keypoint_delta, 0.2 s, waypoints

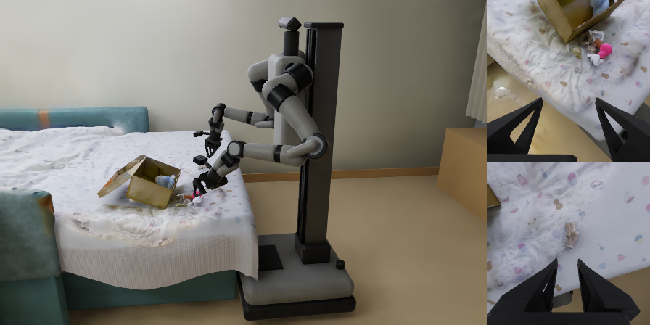R -173 728 2110, -23 97 4, 26 2 96, 34. L -156 681 1541, -47 79 39, 64 0 77, 89. Base. Camera 1047, 0 34 94, 100 0 0

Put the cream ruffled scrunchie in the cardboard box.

R478500513505502472506500525 L500500500500500500500499500 B500500500
